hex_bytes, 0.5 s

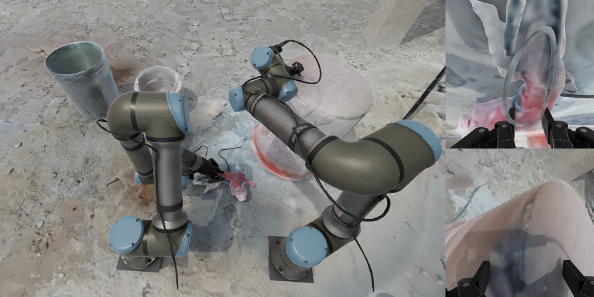R 303 676 838, 55 66 51, 77 -64 0, 88. L 16 1098 587, 66 75 4, -7 1 100, 35. Camera 1195, 2 82 57, 100 -2 0

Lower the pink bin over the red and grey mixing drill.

7B78F384386381684E000800800800800800800FFF
